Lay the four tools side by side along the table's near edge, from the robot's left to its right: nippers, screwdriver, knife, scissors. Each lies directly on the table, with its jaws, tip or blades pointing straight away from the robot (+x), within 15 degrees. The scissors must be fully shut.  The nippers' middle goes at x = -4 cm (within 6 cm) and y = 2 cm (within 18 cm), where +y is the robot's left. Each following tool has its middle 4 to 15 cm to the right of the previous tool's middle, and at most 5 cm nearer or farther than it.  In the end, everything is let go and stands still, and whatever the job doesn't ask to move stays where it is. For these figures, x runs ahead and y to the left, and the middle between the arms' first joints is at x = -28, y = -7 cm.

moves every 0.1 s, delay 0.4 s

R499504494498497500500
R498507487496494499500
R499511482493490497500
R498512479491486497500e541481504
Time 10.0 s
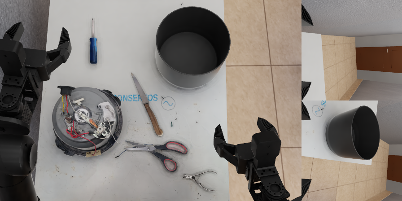C576 R555712291486556581599499517094e581703172 L440683343510528595599503488095e430707218

R499511482491484496494e548478511
R503512484491485494494
R498510485491484494493
R496509487492484494495e538476527
R496509488492484493495e539472530
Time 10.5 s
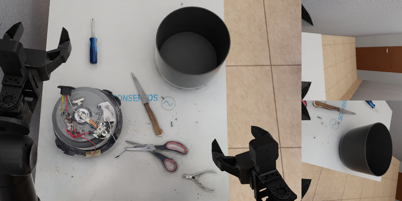C576 R552717282473566571593500536094e592698173 L440683343510528595599503488095e430707218

R496510488492484493500
R495509488492484493495
R494509487492483492500
R494508488493483491495e525463540
R494509487494483491500e522461540
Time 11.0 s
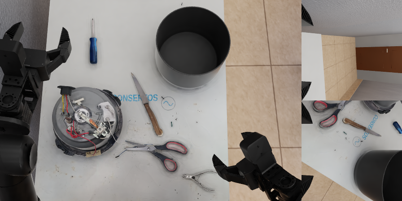C576 R550722274463579549579499562085e612686185 L440683343510528595599503488095e430707218

R496510488494484491495
R494510486494484491500
R494509487496483490495e498485537
R495509486496483490500e497485536
R497511484497484490500
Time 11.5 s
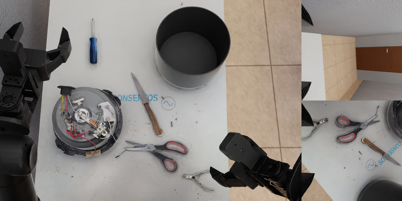C576 R546727267463590525556500583079e623671204 L440683343510528595599503488095e430707218

R496511482497484490500
R497506488498490494500
R500505493500494496500
R500508490500494496500
R499508489499493496500
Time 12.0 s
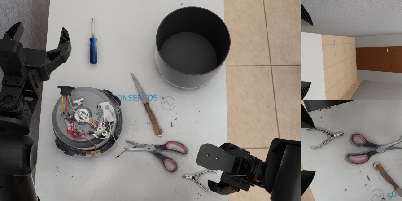C576 R543732259475596508530500596074e622665221 L440683343510528595599503488095e430707218

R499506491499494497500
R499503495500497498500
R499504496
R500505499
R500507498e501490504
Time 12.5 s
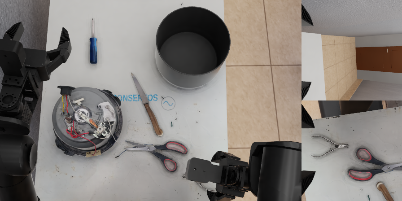C576 R543736254482598503517500599074e620661229 L440683343510528595599503488095e430707218

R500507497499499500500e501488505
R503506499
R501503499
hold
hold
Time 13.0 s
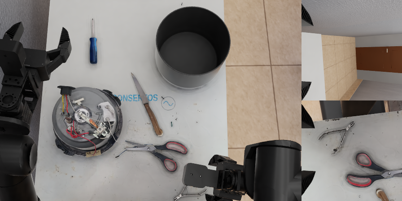C576 R542738252482598503515500599074e619659231 L440683343510528595599503488095e430707218

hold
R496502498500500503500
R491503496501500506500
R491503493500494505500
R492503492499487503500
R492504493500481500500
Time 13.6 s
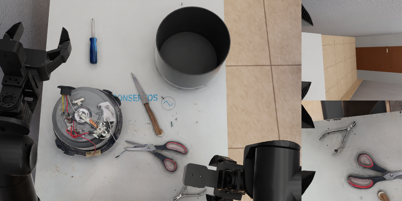C576 R542739252482598503515500599074e620658231 L440683343510528595599503488095e430707218

R492505492500477498500
R491506491500471496500
R493508493501468494500
R495512494501472495500
R497514496501475497500
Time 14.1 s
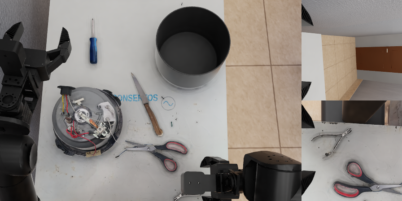C576 R537741251476597499494500600074e621654231 L440683343510528595599503488095e430707218

R499519497500486498500
R501522499500497499500
R500516499
R501510498
R500505499500500500460
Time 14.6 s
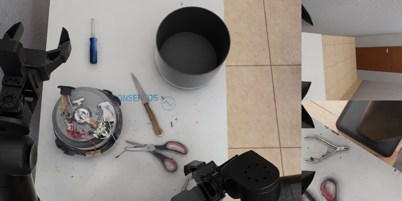C576 R533746248485598491447500585074e615649242 L440683343510528595599503488095e430707218

R500502499500500500460
R499501499500500500460
R499501500500500500460
R500500500500500500464
R500500500500500500476
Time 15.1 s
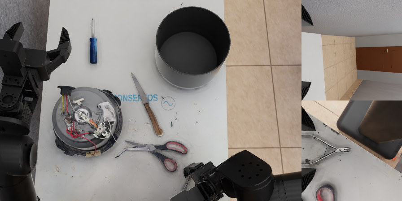C576 R533752248485598491446500584057e613651244 L440683343510528595599503488095e430707218

R499500500500500500492
R500500500
hold
R500496499500500500507
R500492499500500500507
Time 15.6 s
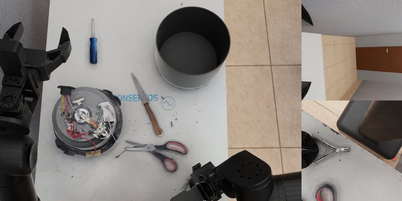C576 R533752248485599491447500584000e613651244 L440683343510528595599503488095e430707218

R500494500500499500540
R500497501500500500540
R500499500500500500540
R500500500500500500540
R500500500500500500529
R500500500500500500517
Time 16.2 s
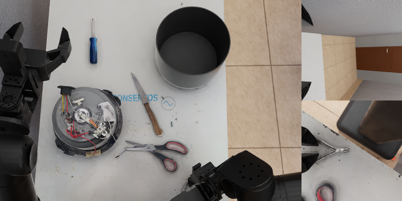C576 R533750248485598491446500584021e613650244 L440683343510528595599503488095e430707218

R500500500500500500506
hold
hold
hold
hold
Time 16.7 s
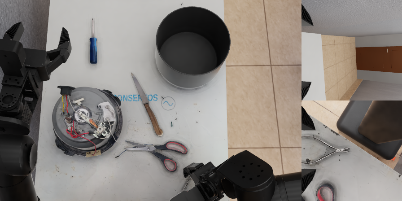C576 R533750248485598491446500584069e613650244 L440683343510528595599503488095e430707218

R500504500
R500509500
R500509499
R501507499
R500504500500500500460
R500502499500500500460
R500501499500500500460
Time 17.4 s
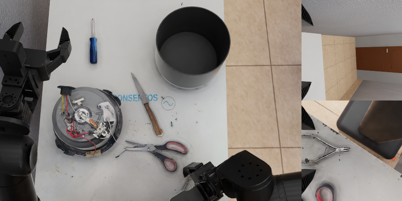C576 R533752248485598491446500584069e613651244 L440683343510528595599503488095e430707218

R500501500500500500460
R500501500500500500460
R500501500500500500460
R500490500
R500480500
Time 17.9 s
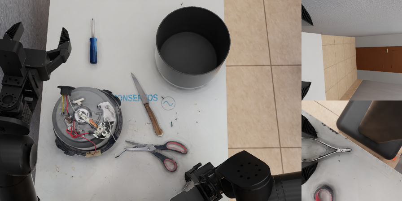C576 R533753248485598491446500584044e613651244 L440683343510528595599503488095e430707218

R491474498496508507490
R484474495492517514490
R480484495493523517490
R477493494495527517490
R478498494496528514490
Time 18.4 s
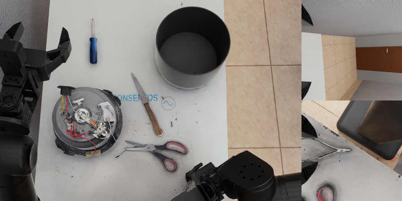C576 R532749247483598489448500586044e614650242 L440683343510528595599503488095e430707218

R479498497498527511490
R482498500499526507490
R485499501499524504490
R485499502500522502490
R486499502500521501490e490524500
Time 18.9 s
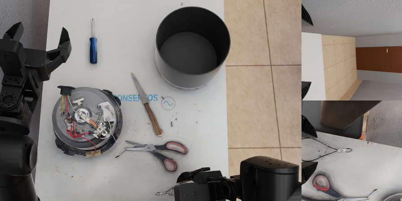C576 R521743245453588497492499600044e622654229 L440683343510528595599503488095e430707218

R486499503499520499490e487527502
R487500503498520498490
R486499505498521497490
R486500503498522496490
R483500503496524495490
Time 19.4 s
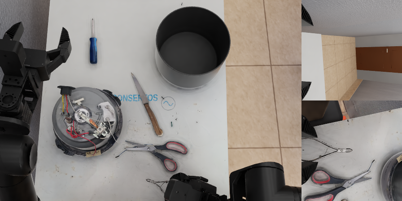C576 R514743246452586518536500593044e619664228 L440683343510528595599503488095e430707218

R483500502493526495490
R482500503493526495490
R482501501493525495490
R484501499493520497490
R487500498494516498490
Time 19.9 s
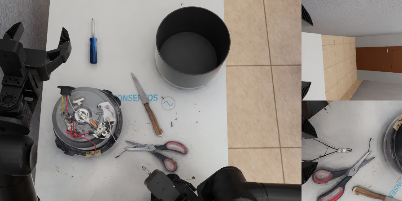C576 R508743249471591531572499570044e607678233 L440683343510528595599503488095e430707218

R490499500496514497490e475466552
R491499499496513497490
R489501497495515498490
R486501495495517498490e460477532
R486508494496517498490e462487521
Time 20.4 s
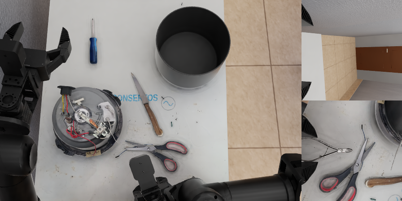C576 R500743249489596526594501535044e591684242 L440683343510528595599503488095e430707218

R488514496497516498490
R494520495497509499490
R497522497
R500516500e492493506
R500509499e490488510
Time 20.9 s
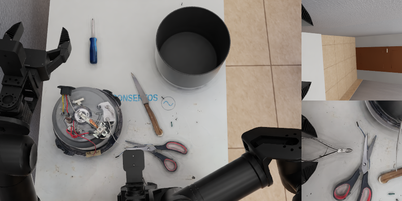C576 R493745247499598519600500505044e575674258 L440683343510528595599503488095e430707218

R500502503501499500522
R500501500500499500522
R500500501500500500520
R500500501500500500509e495494504
Re495494505
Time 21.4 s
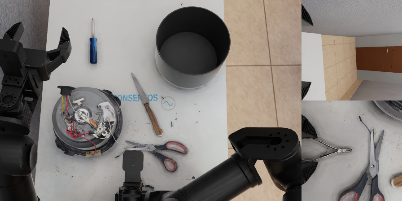C576 R492753246500599517600500500044e570674259 L440683343510528595599503488095e430707218

hold
hold
hold
hold
hold
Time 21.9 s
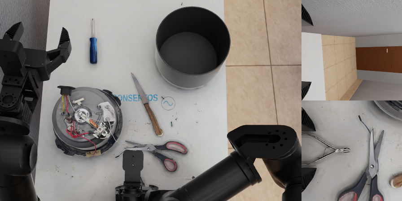C576 R492753246500599517600500501065e569673260 L440683343510528595599503488095e430707218

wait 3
R500489500
R500478500
R502470508502488501500
R505468515503477501500e513449519
R508474524505471501500e517441518
R510483527507467501500
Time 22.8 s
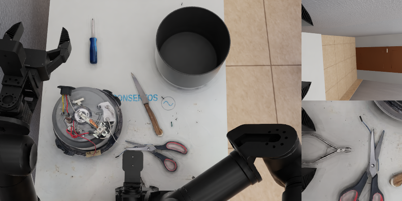C576 R492750245500599517600500501065e569670262 L440683343510528595599503488095e430707218

R513491526506468501500
R512494527505468502500
R512496527504468502500
R513497528504468501500e516474496
R514498529502469500495e512480496
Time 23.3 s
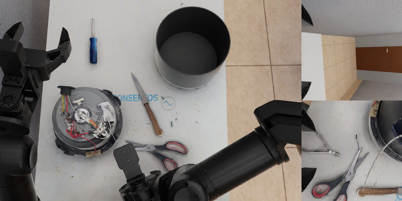C576 R495739252488597519588501548065e577649267 L440683343510528595599503488095e430707218

R512498530501470499495
R511498531502477498495
R511499527501483498500
R508504519500491499500
R506508514
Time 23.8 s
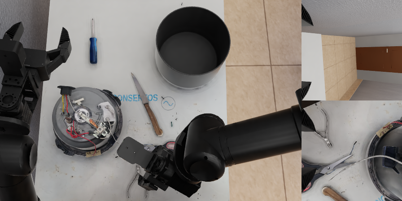C576 R501738263474596510543502590063e584633266 L440683343510528595599503488095e430707218

R504507506
R502503502
hold
hold
R501512501
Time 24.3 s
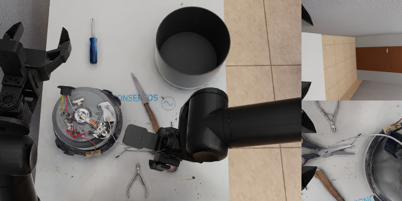C576 R505739273474597506522500597059e584629266 L440683343510528595599503488095e430707218

R501523500
R502528497
R501527498
R501518499
R501510498
R499504500500500500460
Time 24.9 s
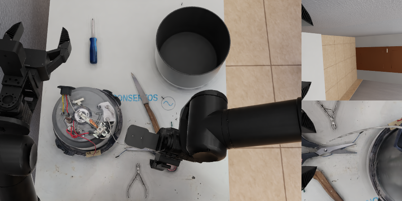C576 R505745273474596506523500597059e583633266 L440683343510528595599503488095e430707218

R499503500500500499460
R500501500500500500460
R500500499500500500468e503505499
R500500499500500500468
R500501499500500500468
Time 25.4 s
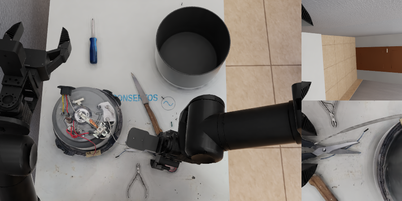C576 R505752273475597506523500597041e582637267 L440683343510528595599503488095e430707218

hold
hold
R501491500
R502482500
R511475499501508500490
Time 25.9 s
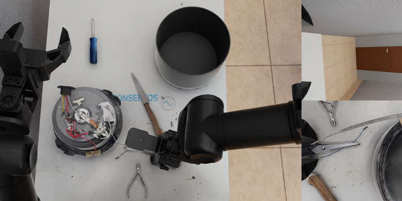C576 R505752273475597506523500597032e583638267 L440683343510528595599503488095e430707218

R523475497501516500490
R529484494500523501490
R529490494500528501490e542513477
R529497491499530500490e540520475
R525498492500531501490
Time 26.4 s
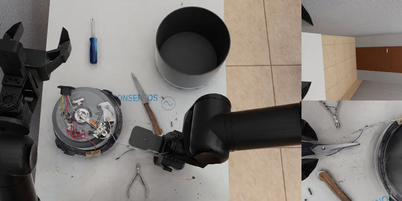C576 R509745272476597508532500595032e588636264 L440683343510528595599503488095e430707218

R524499492500531501490
R525499491499530501490
R526500490499530501490
R526500491499531500490
R528503489499530500490
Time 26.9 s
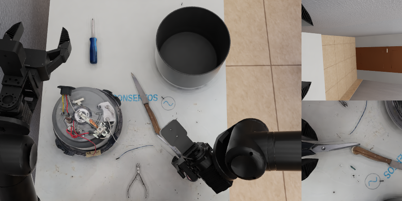C576 R525742269484596521576499565033e607641252 L440683343510528595599503488095e430707218

R529504490500529501490e520517468
R529510489499524501490e517516470
R527515491499520501490
R517518495500511500490
R507519496
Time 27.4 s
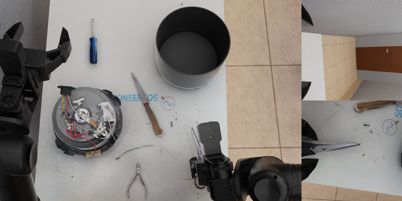C576 R540742266497596527599500513033e618648239 L440683343510528595599503488095e430707218

R502513499
R501508500
R499503501500499500514
R499501501500499500514
R500500502500500500512
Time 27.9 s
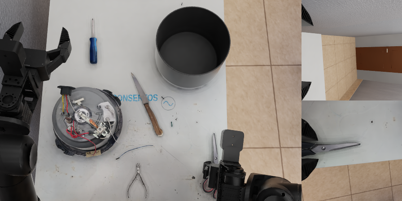C576 R549750262502597526599501490033e622653230 L440683343510528595599503488095e430707218

R500500502500500500505
hold
R499499501
hold
hold
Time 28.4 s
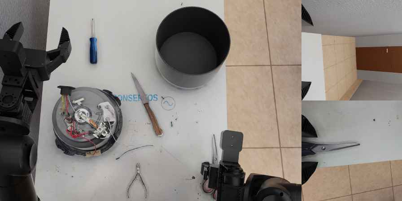C576 R549752262502597526600500490044e622653230 L440683343510528595599503488095e430707218

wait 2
R500489500
R500478500
R487469512501497500500
R475466521501494500500
R458474535501488501500
R450486543501484501500
R448493548502482500493
R448496547502482500493e455501540
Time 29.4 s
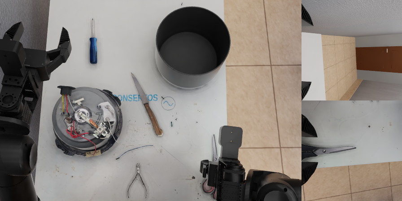C576 R546743264502597525600499493045e620651233 L440683343510528595599503488095e430707218

R449497547501483500491e453502535
R449498545500484500494
R456499541501489500495
R464500536501493500500
R478506522501497500500
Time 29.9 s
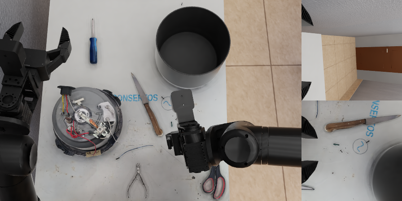C576 R520737285494597524597500525039e602648255 L440683343510528595599503488095e430707218

R488508514e484508504
R496507505
R499503501
hold
hold
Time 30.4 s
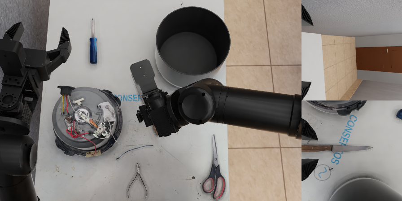C576 R502738302489596524592500540034e582647266 L440683343510528595599503488095e430707218

hold
R500512499
R500523498
R500529496
R501528497
R501519499
R501512499
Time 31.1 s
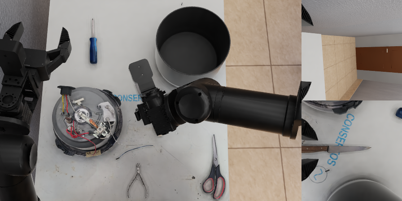C576 R501742303489596525592500540034e581650266 L440683343510528595599503488095e430707218

R500505500500500500466
R501503499499500499466
R500501500500500499477
R500501500500500500485e501505498
R501501499500500500485e502505498
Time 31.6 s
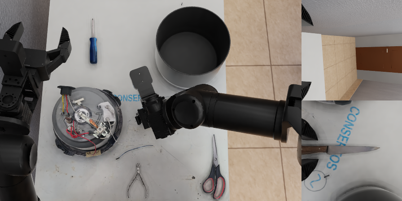C576 R501751302489596524592500540029e579655266 L440683343510528595599503488095e430707218

R501501499500501500485
hold
hold
hold
R501492499
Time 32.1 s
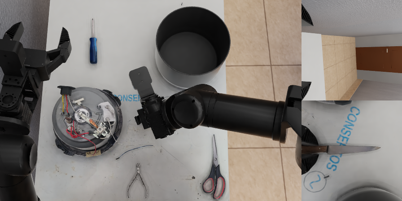C576 R500752302490596524592500540016e578656265 L440683343510528595599503488095e430707218

R501483499
R507475489500502501490
R514472479501504501490
R522482462500508501490
R527489452500511501490
R531497444499513501490e540521470
